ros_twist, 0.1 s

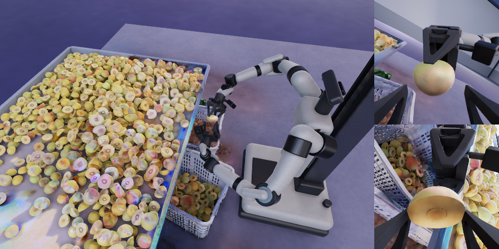R 440 -98 494, 19 84 -50, 52 34 78, 60. L 440 -47 490, -6 -97 24, -87 17 47, 69. Camera 381 799 1399, 15 -66 -74, -97 -22 1

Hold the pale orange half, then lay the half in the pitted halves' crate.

right_twist: {linear: {x: 0.000, y: 0.000, z: 0.000}, angular: {x: 0.00, y: 0.00, z: 0.00}}
right_gripper: {position: 0.057}
left_twist: {linear: {x: -0.003, y: -0.037, z: 0.020}, angular: {x: -0.04, y: 0.00, z: -0.03}}
left_gripper: {position: 0.071}
